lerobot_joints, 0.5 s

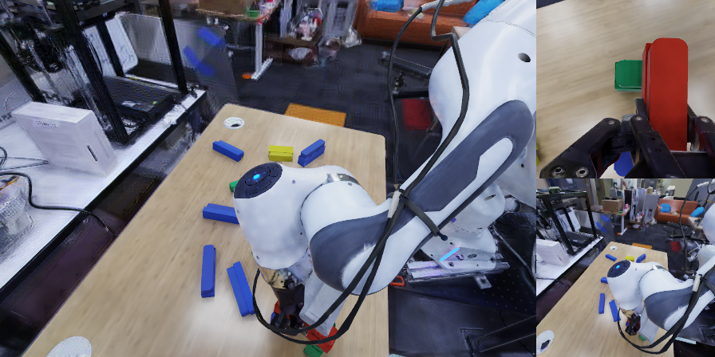R joints 36 14 -5 -120 23 120 44, 405 336 127, -34 18 -92, 45 89 1, 32. Camera 478 506 686, 8 -69 -72, -99 -16 5
{"j1.pos": 36.3, "j2.pos": 13.5, "j3.pos": -4.6, "j4.pos": -119.8, "j5.pos": 23.1, "j6.pos": 120.2, "j7.pos": 43.9, "grip.pos": 37}

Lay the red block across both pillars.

{"j1.pos": 36.4, "j2.pos": 17.6, "j3.pos": -4.4, "j4.pos": -119.3, "j5.pos": 23.8, "j6.pos": 123.3, "j7.pos": 42.3, "grip.pos": 0}
